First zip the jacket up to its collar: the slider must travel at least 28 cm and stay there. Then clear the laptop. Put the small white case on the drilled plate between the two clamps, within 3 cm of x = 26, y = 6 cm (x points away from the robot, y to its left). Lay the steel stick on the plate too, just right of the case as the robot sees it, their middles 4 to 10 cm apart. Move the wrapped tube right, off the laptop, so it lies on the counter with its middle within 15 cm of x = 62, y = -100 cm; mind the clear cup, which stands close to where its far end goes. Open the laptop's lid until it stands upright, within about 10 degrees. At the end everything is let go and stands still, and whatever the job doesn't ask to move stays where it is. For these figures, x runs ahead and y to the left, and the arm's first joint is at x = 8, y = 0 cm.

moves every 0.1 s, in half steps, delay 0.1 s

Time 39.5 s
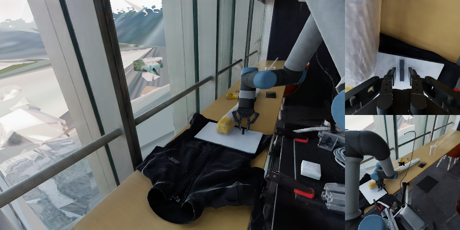C525 R587618445491597479591500459026

R499504497
hold
hold
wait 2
R499502497500500500474
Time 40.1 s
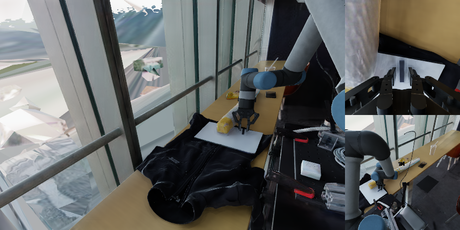C525 R587619445491597479591500459026

R499500497500500500474
R500500500500500500475
R500500500500500500490
R500500500500500500490
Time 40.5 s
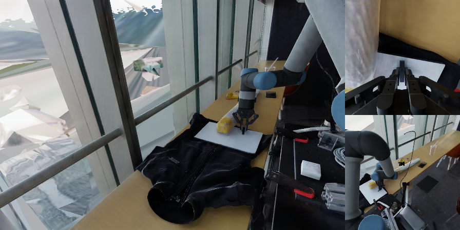C525 R586619444491597479591500459009

R500500500500500500490
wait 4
R500494500
R500488500
R500478500
R499474502
R499470502
R499470502
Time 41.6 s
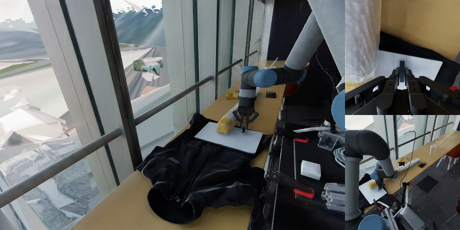C525 R587616444491597479591500459009

R499468502
R499468502
R499468502
R499468502
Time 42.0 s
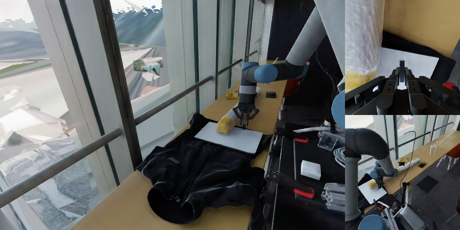C525 R586611444491597479591500459009

R499468502
R499468502
R499478502
R499488502
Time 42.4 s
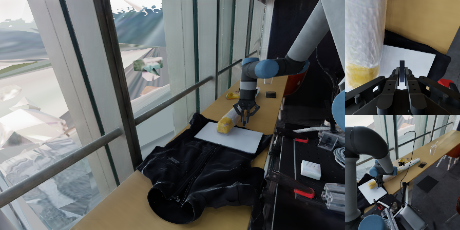C525 R587606444491597479591499459009

R499494502
R499494502
R499496502
hold
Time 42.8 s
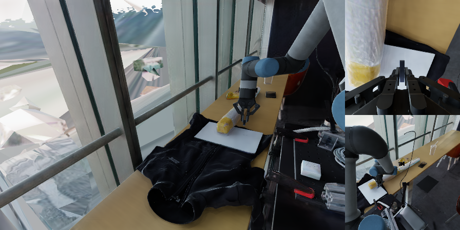C525 R586605444491597479591500459009

hold
R500494494500498500490
R498476474502488501490
R496452444503472499490
R494428411503456499490
R497414383503442499490
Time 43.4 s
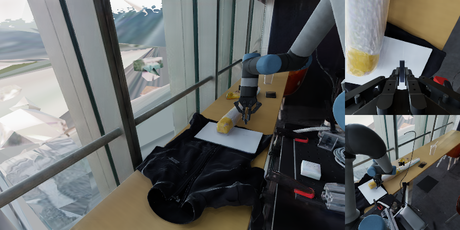C525 R586600438493598479595500469009

R502408357503434499490
R510412339503426499490
R519422325501422498490
R529436320498418499490
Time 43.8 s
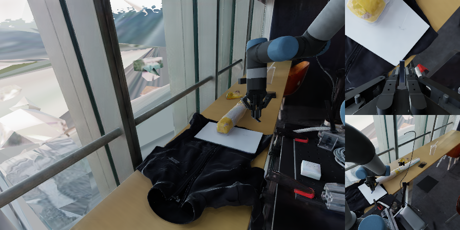C525 R587584412503598480599499511009

R538452319496420499490
R546470328495422496490
R549486343495428496490
R548498364495434496490
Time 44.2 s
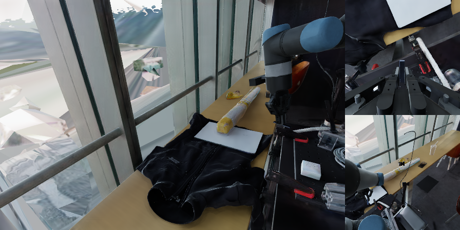C525 R594575380514597482582499557009

R544506388494446498490
R535510417496460499490
R523510451496476499490
R510506478498488499490
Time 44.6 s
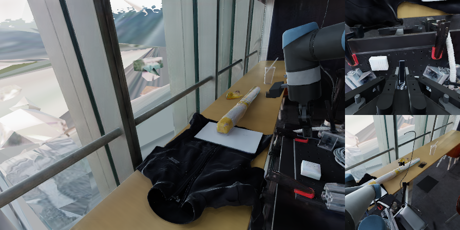C525 R601576361520597485560500580009

R504502495
hold
hold
hold
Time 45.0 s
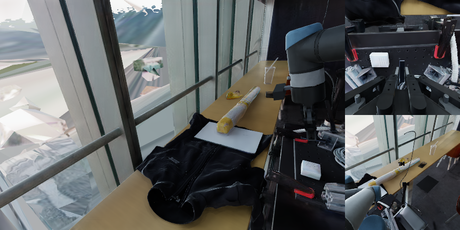C525 R602577359521597485557500582010

R501512498
R503524499
R503532497
R503532499
R503532499
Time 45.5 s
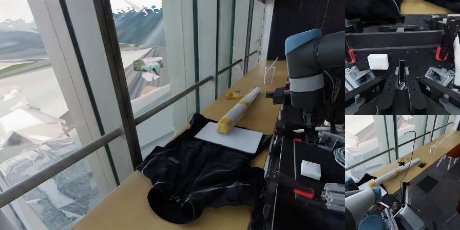C525 R602580359521597485557500582010

R503532499
R503532497
R503532497
R503532499
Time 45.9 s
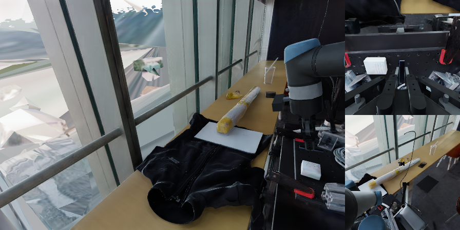C525 R602586358521597485557500582010

R503532499
R503528499
R503524499
R502516501
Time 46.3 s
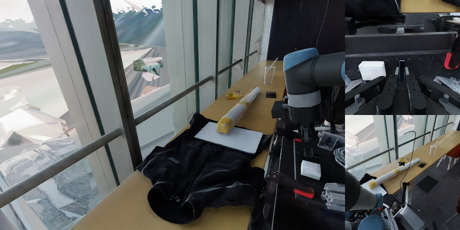C525 R602591358521597485557500582010

R502512501
R503506499
R503504499
hold
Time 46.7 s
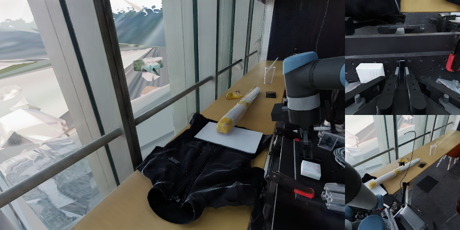C525 R603593358521597485557500582010

hold
R502502501500502500516
R502502501500502500516
R500502500500500500516
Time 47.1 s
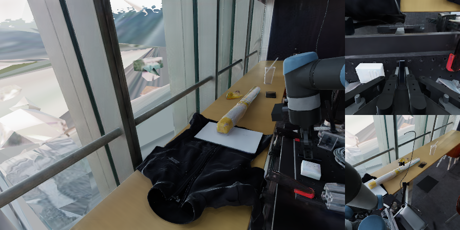C525 R603593358521597485557500582014

R500500500500500500508
hold
hold
hold
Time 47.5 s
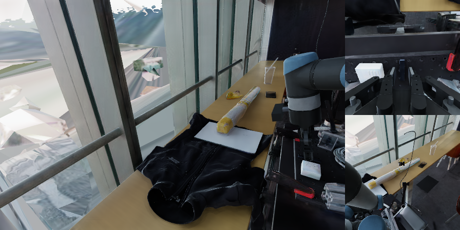C525 R603594358521597485557500582026

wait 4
R497494501
R497488503
R494482504
R494478504
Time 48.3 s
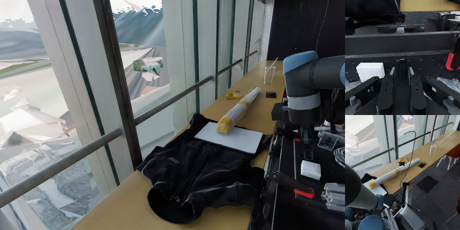C525 R603592358521597485558500582026

R492476506
R494476506
R494476506
R494476506
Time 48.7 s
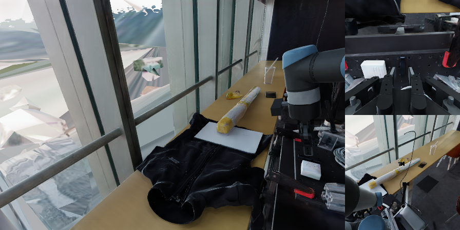C525 R602589358521596485558500582026

R491476508500500500540
R491476508500500500540
R491474508502500501540
R492474506502500501540
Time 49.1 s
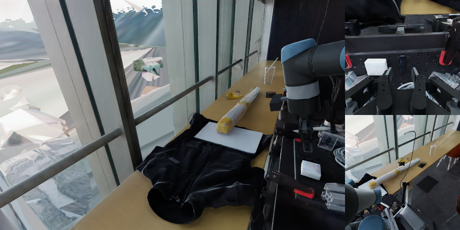C525 R601585359522596484558500582045

R492474506502500501534
R492474506500498500521
R494482506499498502509
R496492505
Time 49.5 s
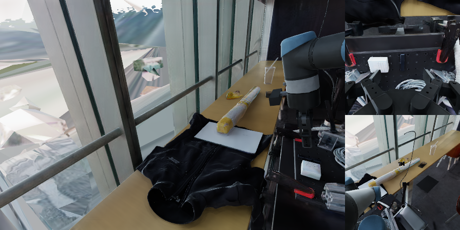C525 R600580360522596485557500582085

R499498504
hold
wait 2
R498498506503502499500
R495494515503506497500
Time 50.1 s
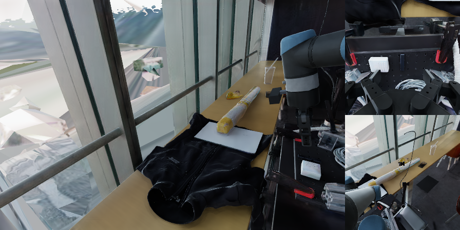C525 R600580360521597485557500582085

R491490533506512496500
R487486551509520492500
R483484568512526489500
R478482583515530488500
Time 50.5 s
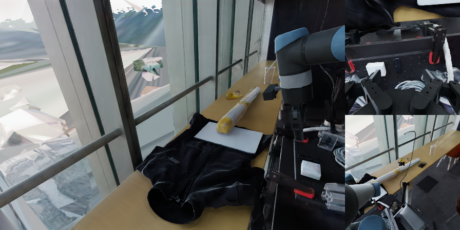C525 R598578366523596487564495577085

R472484596517534487500
R468486607522540486500
R463492616524544485500
R458496623526546486500
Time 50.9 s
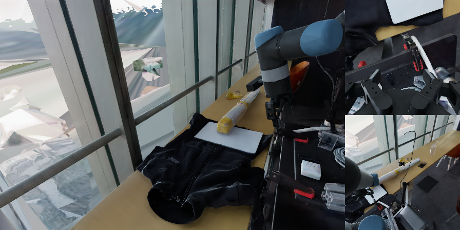C525 R593575384529595492579481559085

R453504628528546486500
R449512631530548487500
R447522632532548488500
R444530629534550488500
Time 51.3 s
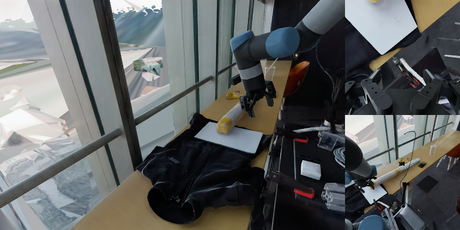C525 R585576407535594499590466528085

R443536624533548490500
R442542620535548491500
R445548612534544493500
R446554602534542494500
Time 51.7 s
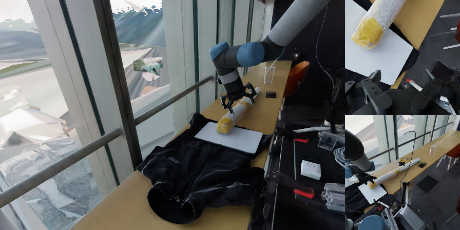C525 R575583430542590506591458492085

R450556591531538496500
R453554581528536497500
R458552568527532496500
R464548557524528498500
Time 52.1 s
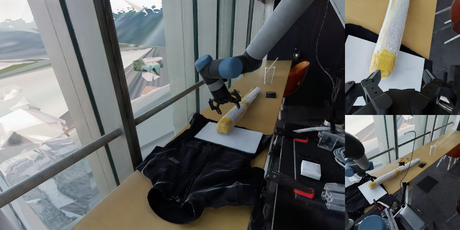C525 R567592447547587513584461463085

R470542545520522498500
R479530531515514501500
R486520516508508501500
R494510506
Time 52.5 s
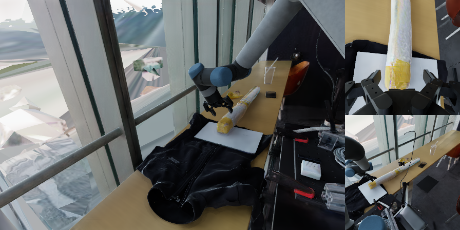C525 R562599454549586516578465448085

R495504503
hold
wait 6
R506512502
R511520504
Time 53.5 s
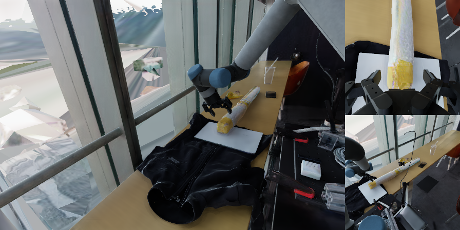C525 R561600455549585517577466447085

R515528505
R517528506
R519530506
R520530505
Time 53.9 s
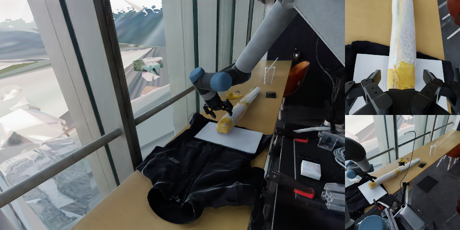C525 R563604456549585517578466447085

R516520503
R515518501
R516518503
R516522503
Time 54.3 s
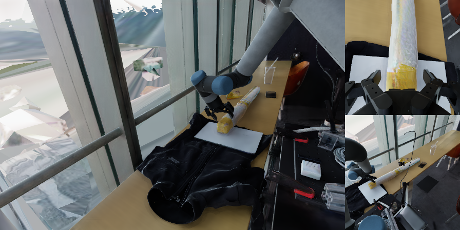C525 R565607457549585517578466447085

R514520503
R515518501
R515518501
R515514501
